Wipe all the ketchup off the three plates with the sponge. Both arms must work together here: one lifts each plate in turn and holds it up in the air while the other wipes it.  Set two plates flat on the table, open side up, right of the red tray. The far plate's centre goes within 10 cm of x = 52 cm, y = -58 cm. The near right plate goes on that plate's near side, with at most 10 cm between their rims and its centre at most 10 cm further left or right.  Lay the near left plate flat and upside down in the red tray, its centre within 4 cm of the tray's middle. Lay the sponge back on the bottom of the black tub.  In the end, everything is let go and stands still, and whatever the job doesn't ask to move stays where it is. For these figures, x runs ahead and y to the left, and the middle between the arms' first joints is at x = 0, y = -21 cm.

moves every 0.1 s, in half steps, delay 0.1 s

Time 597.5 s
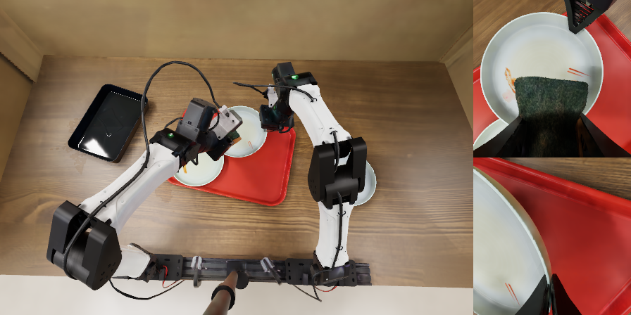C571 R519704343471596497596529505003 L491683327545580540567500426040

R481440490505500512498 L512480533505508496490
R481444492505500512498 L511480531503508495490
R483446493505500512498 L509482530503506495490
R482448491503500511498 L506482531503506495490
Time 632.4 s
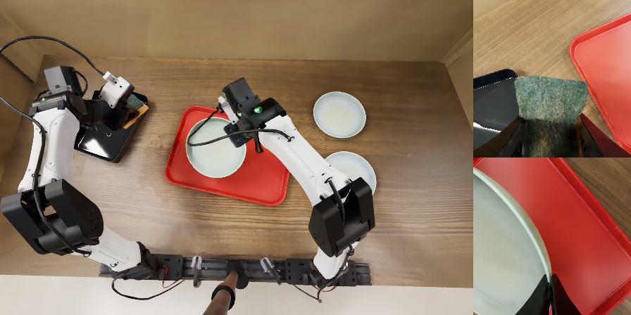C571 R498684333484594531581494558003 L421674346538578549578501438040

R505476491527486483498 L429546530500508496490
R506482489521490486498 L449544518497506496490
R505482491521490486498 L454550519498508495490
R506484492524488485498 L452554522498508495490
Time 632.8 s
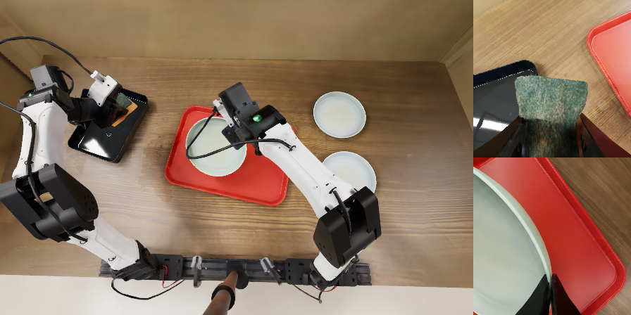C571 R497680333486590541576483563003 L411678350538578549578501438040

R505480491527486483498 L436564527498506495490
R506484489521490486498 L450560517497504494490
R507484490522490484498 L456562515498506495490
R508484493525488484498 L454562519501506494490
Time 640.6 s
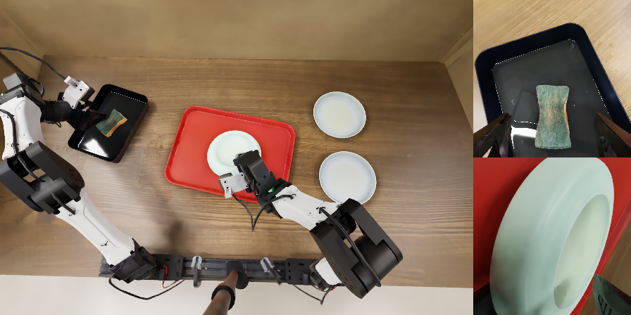C571 R499712315470574560464433565070 L386691355541577548576500435067

R488490505497496501500 L501510498
R490492502497496501500 L501510498
R492492502497496501500 L501510498
R490490506497496501500 L501510498
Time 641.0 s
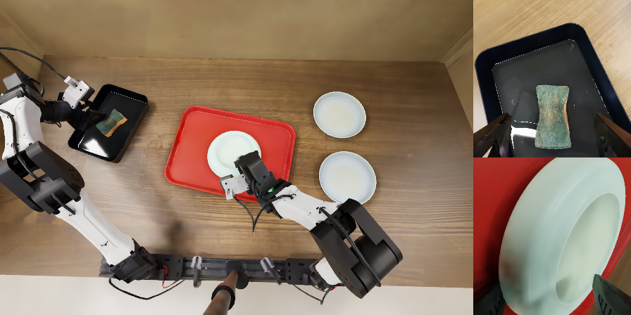C571 R500714314471577557462436567070 L386691355541577548576500435067

R489488508 L501510498
R485484510 L501510498
R484484512 L501510498
R484484512 L501508498
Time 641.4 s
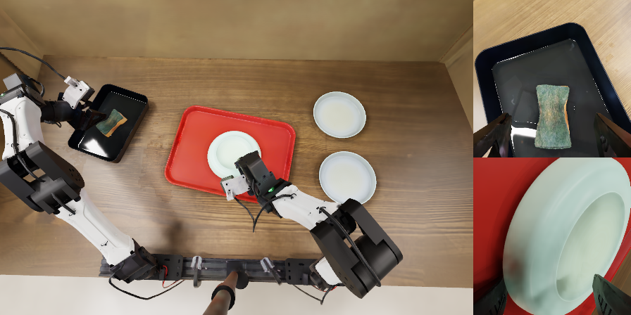C571 R501714313472578556462438568070 L386691355541577548576500435067

R487486511 L501508498
R493490505 L500506500
R496496503 L500504500
L500504500
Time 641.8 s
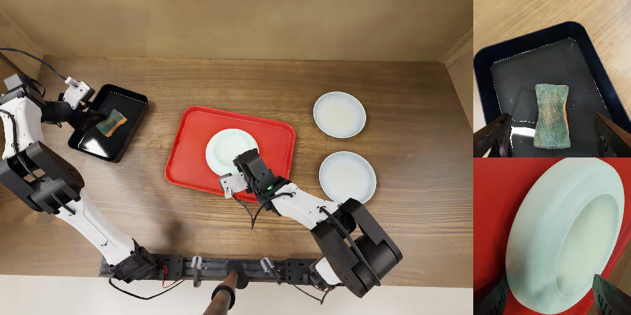C571 R499713314470578556462437568070 L386691355541578548576499435067

hold
hold
hold
hold
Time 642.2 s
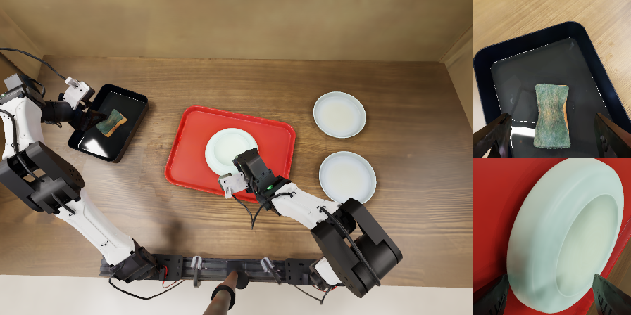C571 R499712314470577556462437567070 L386691355541578548576499435067

hold
hold
hold
R503498495
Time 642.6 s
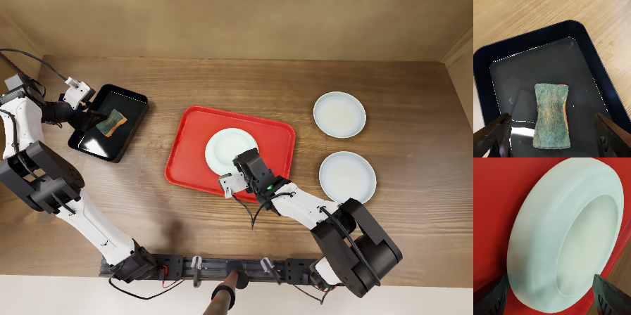C571 R499713314470577556462437567070 L386692355541578547576499435067

R506498489
R512496477
R520494467
R525480457
R525470452
R524440454
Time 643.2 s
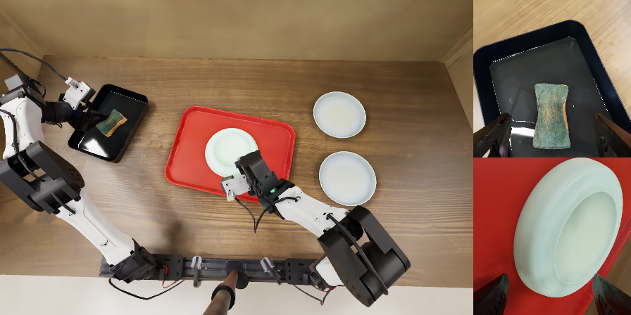C571 R501710311470578556462437567070 L386692355541578547576499435067

R523416458
R516402466
R503390481509502505500
R492418494511502506500
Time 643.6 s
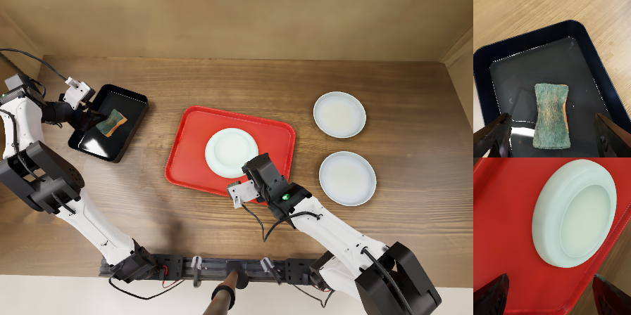C571 R506699304472580553460441570070 L386692355541578547576499435067

R492454498510502507500
R495484497505502503500
R498492495
R498492495
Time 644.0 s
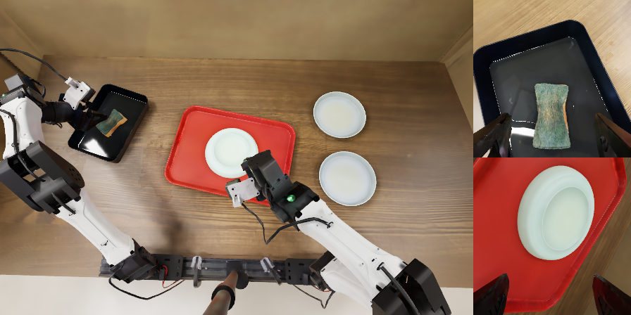C571 R505692305470578555461438568070 L386692355541578547576499435067

R498492495
R500492496
R502496496
R502502496
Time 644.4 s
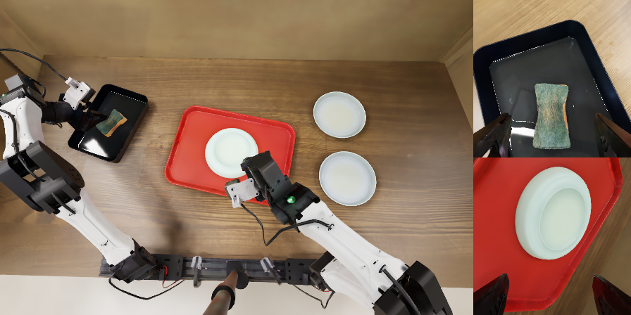C571 R505691304470577556462436567070 L386692355541578547576499435067

R502504496
R502506496
R502506496
R502506496
R502506496
R502506496
R502506496
R502506496
R501504498
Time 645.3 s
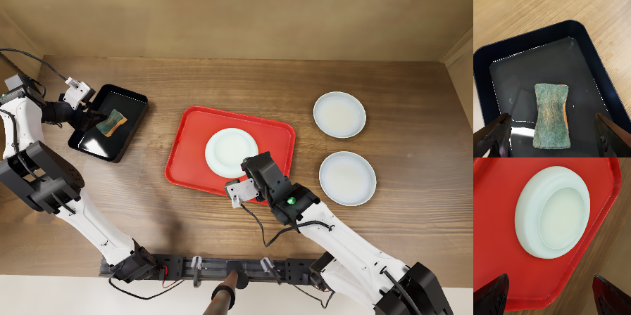C571 R505691304470577556462436567070 L386692355541578547576499435067

hold
hold
hold
hold
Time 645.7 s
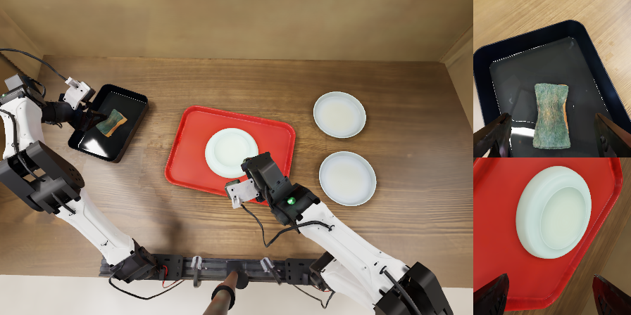C571 R505691304470577556462436567070 L386692355541578547576499435067

hold
hold
hold
hold
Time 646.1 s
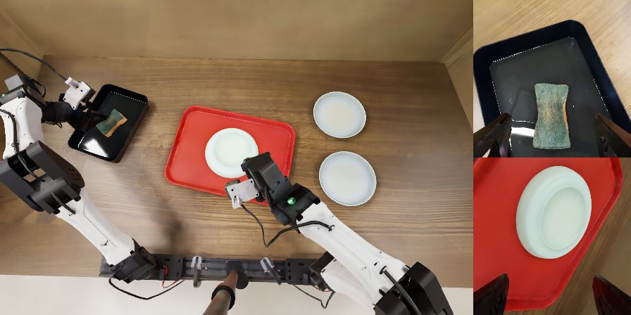C571 R505691304470577556462436567070 L386692355541578547576499435067

hold
hold
hold
hold
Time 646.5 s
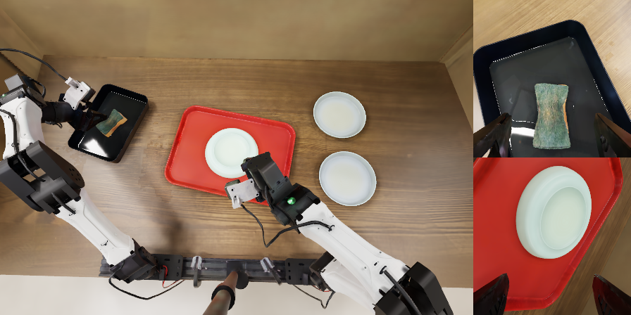C571 R505691304470577556462436567070 L386692355541578548576499435067

done
